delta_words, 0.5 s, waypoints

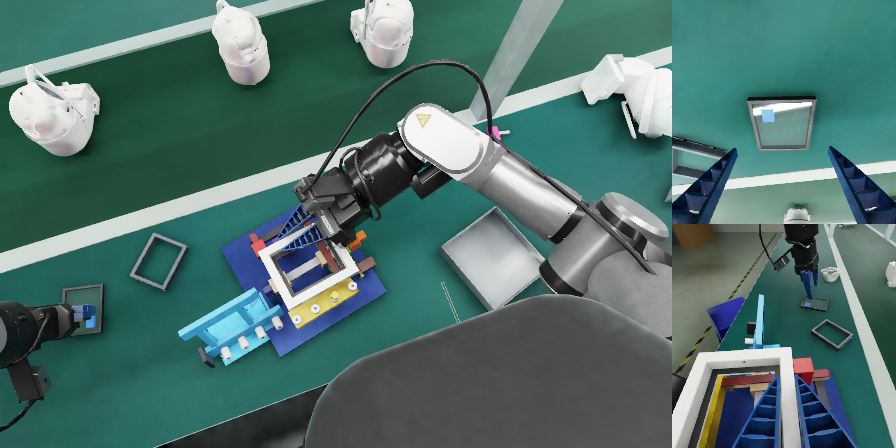R -79 694 215, -77 48 -43, -50 -2 87, 13. L -480 817 120, -3 96 26, -99 1 -13, 91. Camera 878, 0 94 33, 100 0 0

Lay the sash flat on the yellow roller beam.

R left 12 down 10 near 8 tipaway 1 ccw 2 tipright 1 close 13 L right 0 open 1
